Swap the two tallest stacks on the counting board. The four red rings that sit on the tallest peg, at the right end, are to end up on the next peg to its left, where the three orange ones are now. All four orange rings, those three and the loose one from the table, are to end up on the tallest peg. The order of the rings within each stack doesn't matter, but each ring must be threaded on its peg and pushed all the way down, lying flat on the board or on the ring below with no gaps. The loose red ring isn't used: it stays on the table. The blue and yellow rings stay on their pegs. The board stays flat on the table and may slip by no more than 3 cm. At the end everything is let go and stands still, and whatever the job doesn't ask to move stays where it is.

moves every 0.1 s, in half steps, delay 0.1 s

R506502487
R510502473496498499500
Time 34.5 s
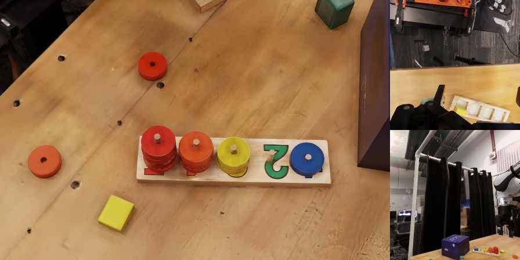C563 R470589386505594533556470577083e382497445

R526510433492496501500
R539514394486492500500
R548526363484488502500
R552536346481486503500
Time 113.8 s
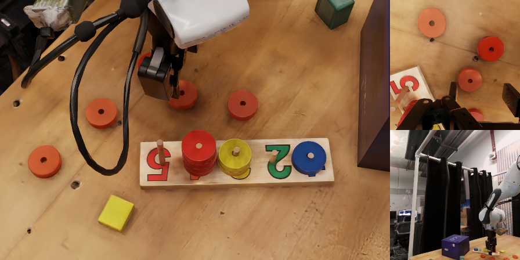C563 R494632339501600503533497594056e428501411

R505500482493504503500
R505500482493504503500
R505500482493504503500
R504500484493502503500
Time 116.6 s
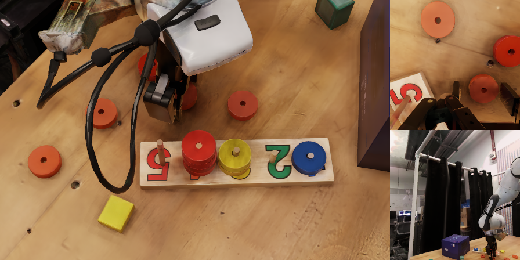C563 R494641335497600498534502594049e434504407

R503506510503500494495
R503506510505500495500
R502504512505500495495
R502504512505500495500
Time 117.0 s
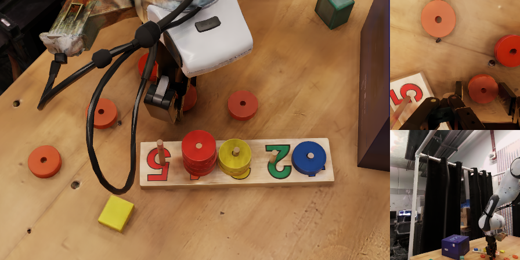C563 R494641335498600498535502594044e435504407

R501504510
R499502506
hold
hold
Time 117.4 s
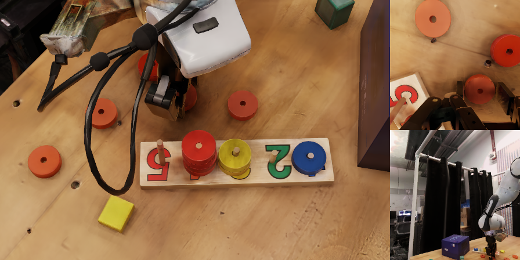C563 R494642336499600500535500594041e435504407

hold
hold
hold
hold
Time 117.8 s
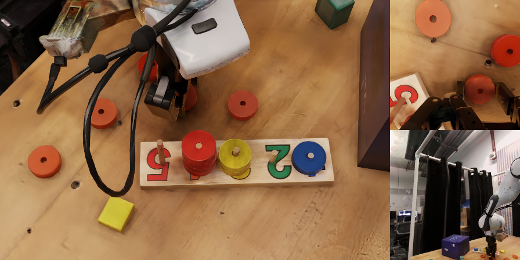C563 R494642336500600500534500594041e434504407

R497500504500500500460
R497500504500500500460
R498500502500500502461
R498500500500500502465
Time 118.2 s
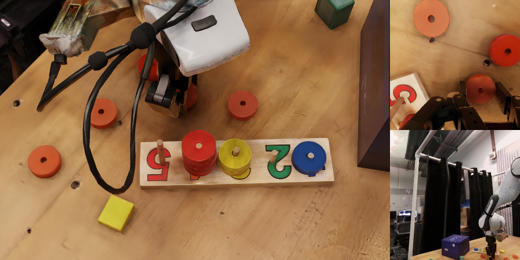C563 R495642337500600500534500594035e434504407

R498500500500500502465
R496500499500500502465
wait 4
R498496500
R498490500
R498480500
R498472500
R498456500
R498442500
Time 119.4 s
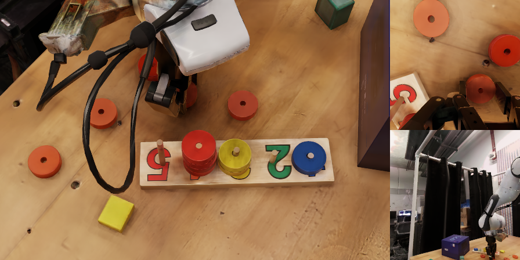C563 R495641337500600500534500594035e433504408

R497424493
R495410489
R494406469
R491406452
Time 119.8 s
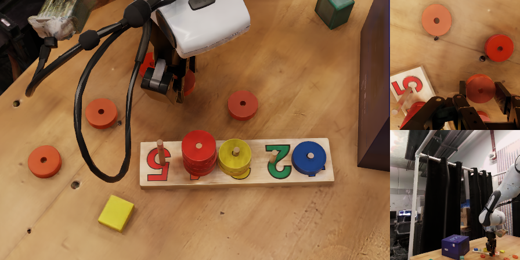C563 R494631336501600501533499594035e429501410

R489428438
R488450432
R488472430
R490486430
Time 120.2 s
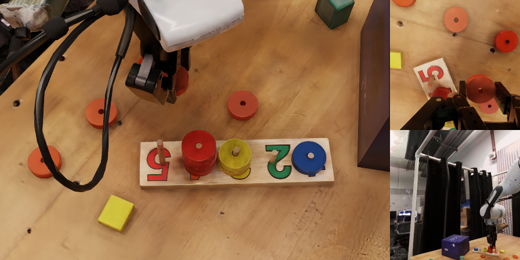C563 R492623329501600500535500594035e426500411

R496494445
R499500447
R503502452
R503500452
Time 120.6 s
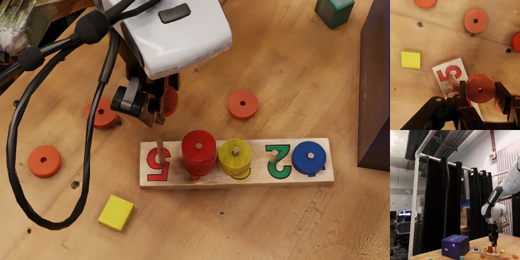C563 R490623323500600499535501594035e427501408

R504498456
R506498460
R509496467
R508500471
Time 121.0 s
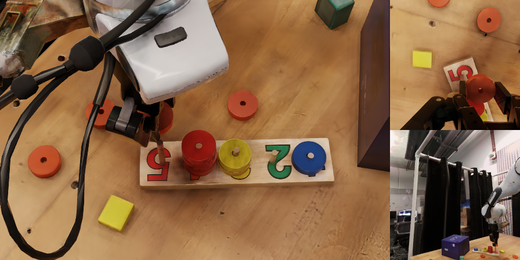C563 R488623318499600499535501594035e429502406

R510504473
R510508473
R509506477
R511502479
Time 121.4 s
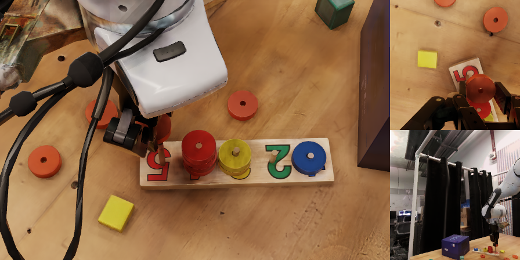C563 R488624316499600499534502594035e430503405

R512498484
R514496484
R514494486
R514494486
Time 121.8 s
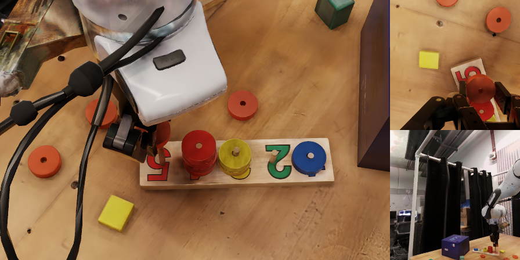C563 R488625316499600499534501594035e430504404

R510496489
R505498493
R503500496
hold
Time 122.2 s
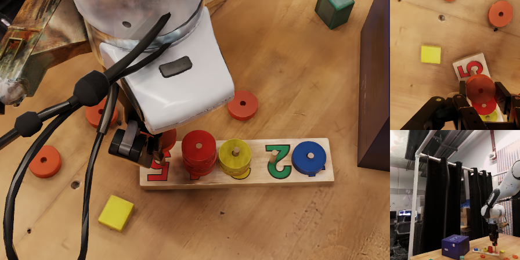C563 R489624314500600500534500594035e431504404

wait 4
R498502500
R498504500
R498504500
R498504500
R498504500
R498504500
R500504500
R500504500
hold
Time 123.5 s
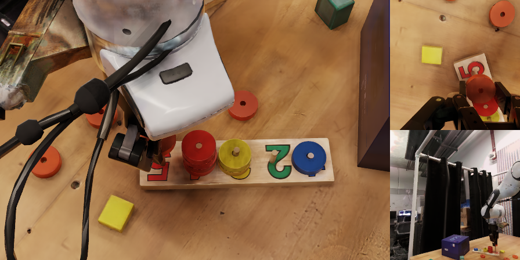C563 R489625314499600500534500594035e432505403

hold
R500502500
R500504500
R500504500
R500504500
R500504498
R502504498
R500506500
R500506500
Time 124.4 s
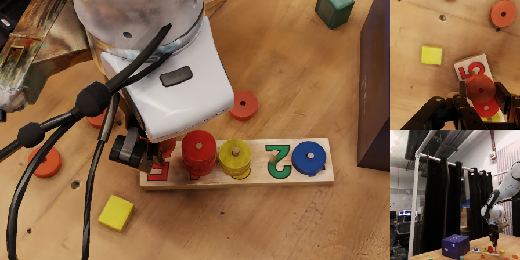C563 R489626314499600500534500594035e432505403

R500508502
R500508502
R500512500
R502516500
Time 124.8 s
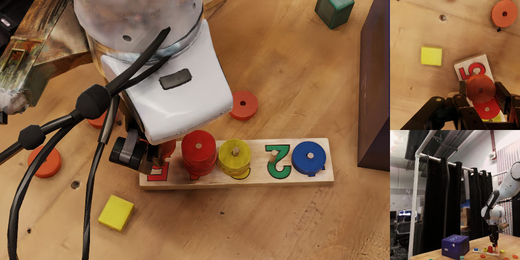C563 R489627314499600500534500594035e433505402

R502516500
R502518500
R502518500
R502516500
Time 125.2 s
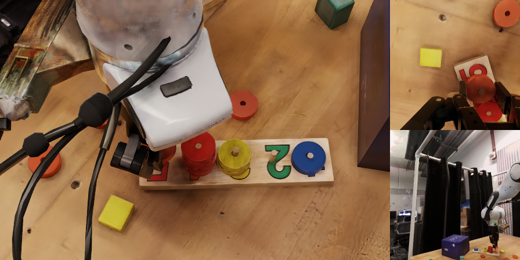C563 R489629313499600500534500594035e434506402

R502518502
R502518502
R502516502
R502518502
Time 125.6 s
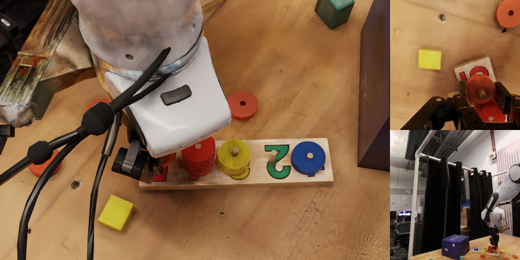C563 R489632313499600500534500594035e434507401

R504518503
R504516503
R504518503
R504518503
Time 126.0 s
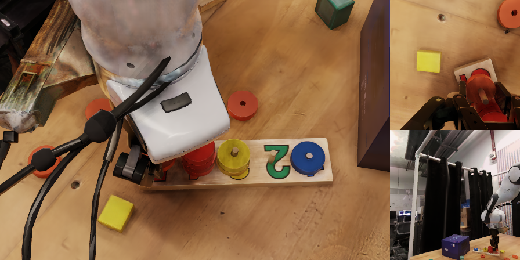C563 R489634313499600500534501594035e435508400

R504516503
R504516503
R503518505
R501516504
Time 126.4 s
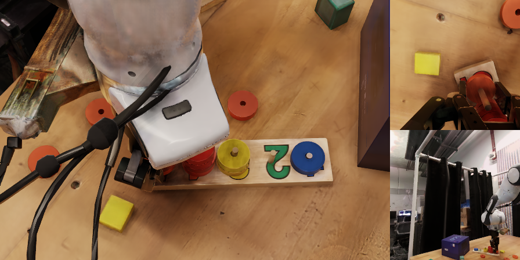C563 R489637313499600500534501594035e436509399

R503512505
R503506505
R503502505
R503500505
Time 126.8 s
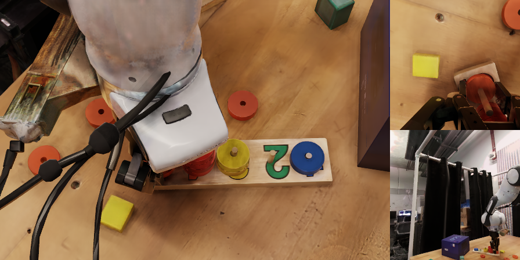C563 R489638313499600500534501594035e437509399

R503500505
R503500505
R503500505
R501500504
hold
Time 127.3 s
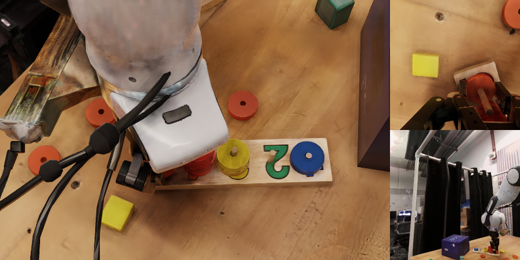C563 R489638313499600500534501594035e437509399

hold
hold
R499500504500500500521
R499500504500500500521
R499498504500500500521
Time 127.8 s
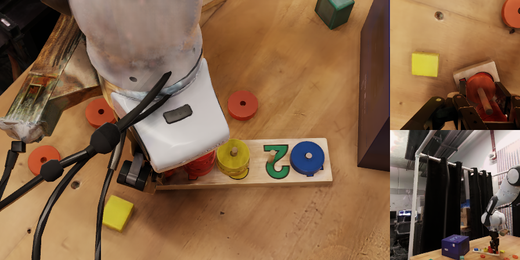C563 R489639314500600500534500594038e437509399

R500496500500500500514
R498490498500502500506
R496484497
R496474497
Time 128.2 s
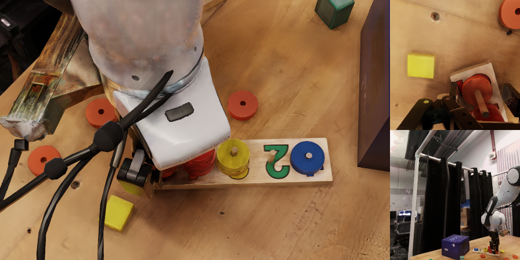C563 R489639315499600500534500594056e437509399

R494466499
R494454501
R492446501
R490436503
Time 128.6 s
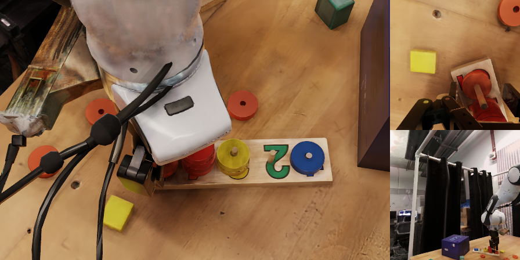C563 R490636314501600500534500594056e435508400

R490430503
R493434503
R497442504
R516456516499502506500
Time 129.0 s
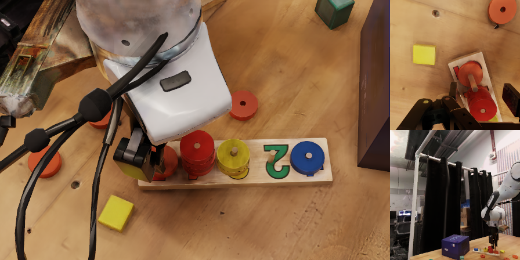C563 R491628315503600500534499594056e432505402

R535466527499504508500
R560478547499506508500
R578482564499508508500
R583492568499508510500
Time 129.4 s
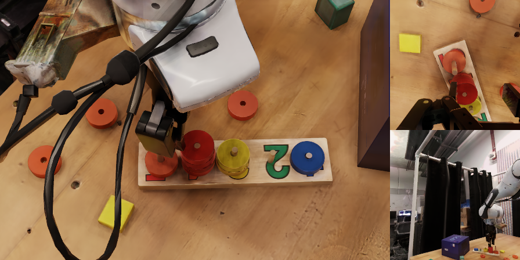C563 R498625321504600501535498594056e432504405

R580498566497508510500
R560514547497508510500
R542532528497508510500
R520542505497508510500
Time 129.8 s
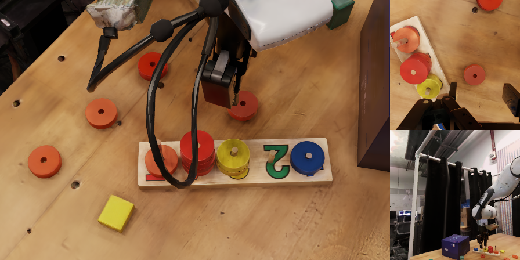C563 R511626335503600502537497593056e436505408

R506548487495506507500
R501534478493506505500
R501520478493504505500
R501506482495504505500
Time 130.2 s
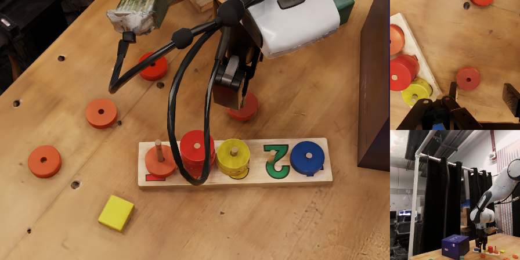C563 R512632335502600502538497593056e438506407

R500500484495504505500
R500498484495504503500
R500498484495504503500
R500498484495502503500
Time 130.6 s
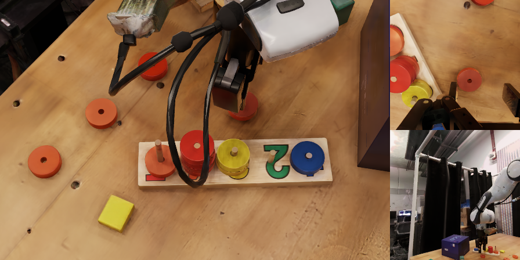C563 R512632335502600502538498592056e439506407

R500498486
R500500488
R501502492
R500502498
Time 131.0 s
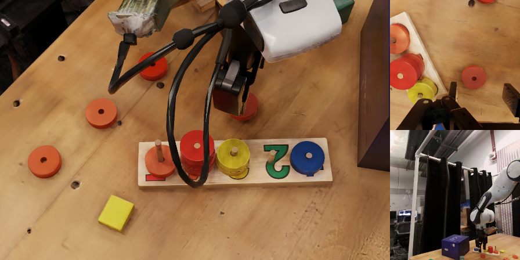C563 R512632333501600500539500592056e439507407

hold
hold
hold
hold
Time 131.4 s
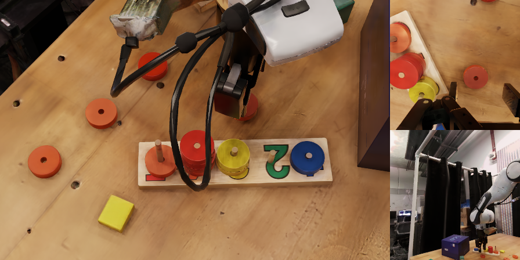C563 R512632333500600500539500592056e440507406

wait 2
R498506502
R498512502
R498524502
R498534502
R500536500
R502534498
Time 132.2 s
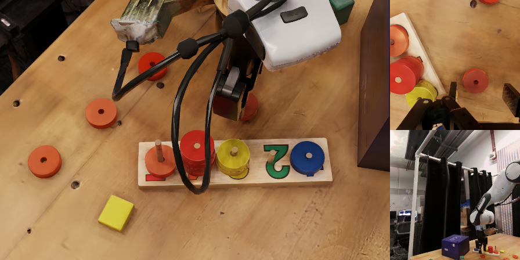C563 R512635333499600500539500592056e441508406

R504530499
R506528499
R506524499
R506520499
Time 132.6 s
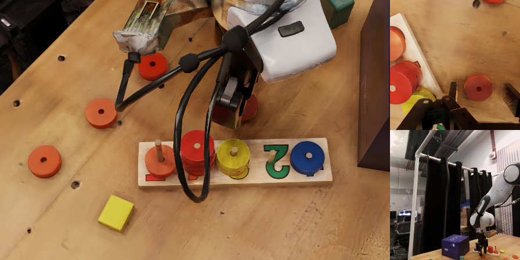C563 R511639333498600500539501592056e443509405

R506516501501502496494
R508514501501502496494
R508510501501502494492
R510510499
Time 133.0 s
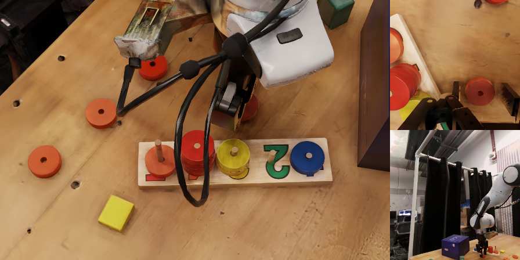C563 R511641333497600500539501592050e443510404

R510508499499500494494
R510508499
R510506501501500494494
R508506501
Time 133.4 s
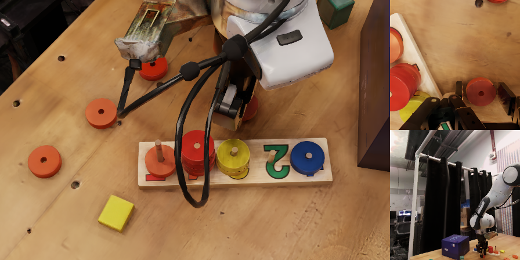C563 R511641333497600500539501592043e444510404

R508506501
R508506501
R508504503
R506504503
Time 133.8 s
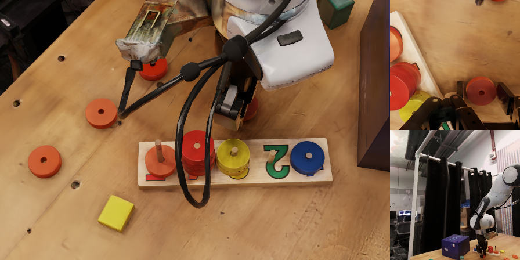C563 R512642333498600499539501592041e444510404

hold
hold
hold
hold
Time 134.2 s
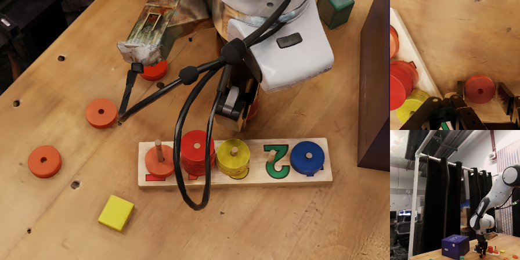C563 R512642333500600500540500592041e444511404

R498500502500500500460
R498500502500500500460
R497500504500500500461
R497502506500500502465
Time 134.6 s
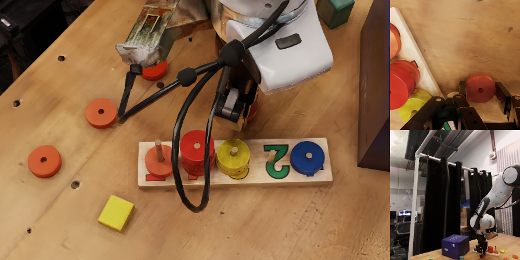C563 R512642332500600500539500592036e444511403

R497502506500500502465
R497502506500500502465
R497502506
R497502506
R497502506
R497502506
R497498506
R497494506
R497484506
R497474506
R497460504
R496448501
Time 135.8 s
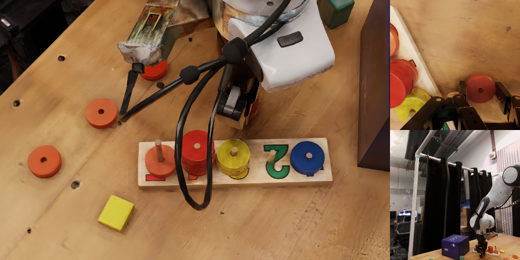C563 R513641333500600500539500592036e443510404

R490428499
R487412494
R472404482
R460400470
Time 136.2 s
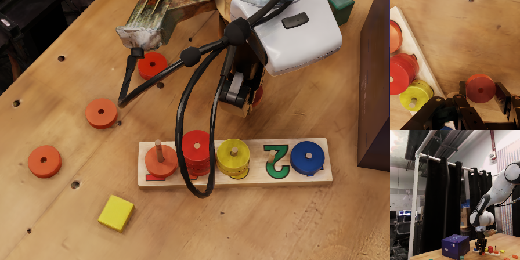C563 R513635334501600501539499592036e441508405

R440418453
R426438439
R433458446
R429474443
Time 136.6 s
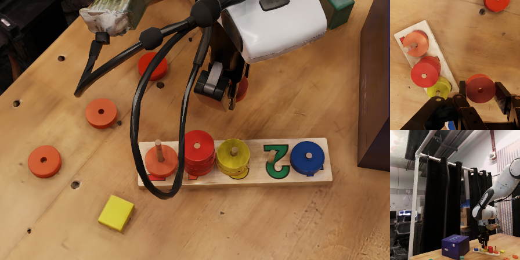C563 R507625328502600501540499592036e435505407

R433480448
R434482450
R445482460
R452484467
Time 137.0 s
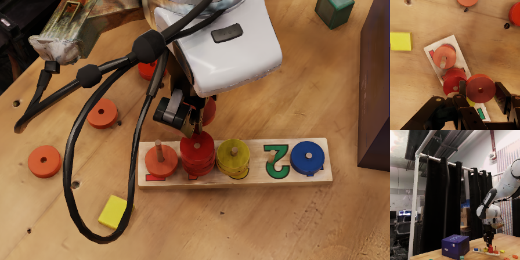C563 R498625321501600500540499592036e433504405

R460486472
R463486475
R467486477
R469486477
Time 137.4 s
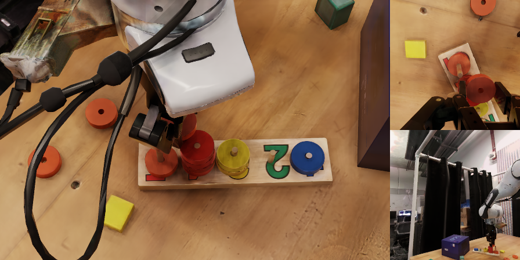C563 R494625318501600500540500592036e432504404

R472486482
R476492482
R476496484
R478498483
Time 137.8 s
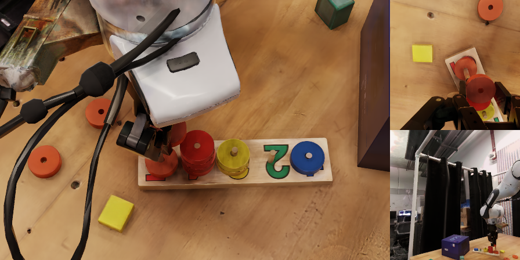C563 R492625316501600500540500592036e432504404

R482496483
R486494484
R490494484
R490494486
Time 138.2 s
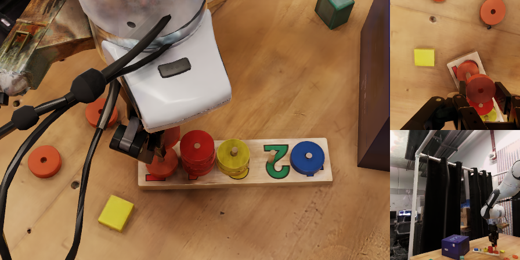C563 R490625316500600501540499592036e431504404

R492494487
R495494489
R499494492
R501494494
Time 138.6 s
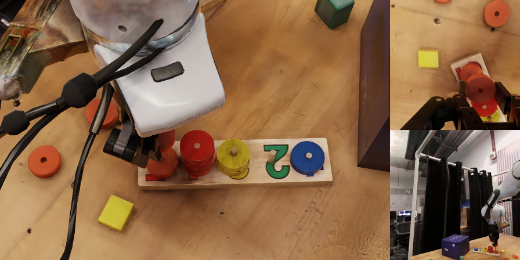C563 R489625315500600500540500592036e431504403

R500496498
hold
hold
hold
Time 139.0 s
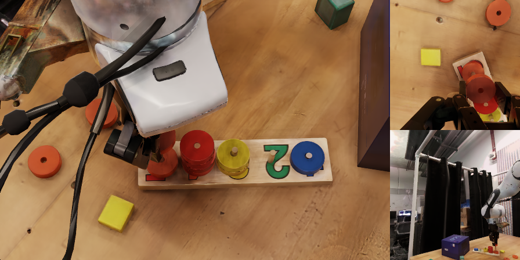C563 R489624314500600500539500592036e431504403

hold
R498504498
R499506496
R499506496
R499504496
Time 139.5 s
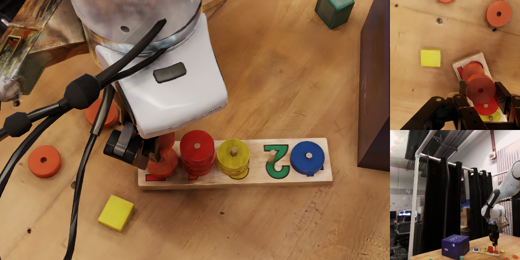C563 R489625314499600500539500592036e431505403

hold
R500502498
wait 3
R502502500
R502504500
R502504500
R502504500
R502504500
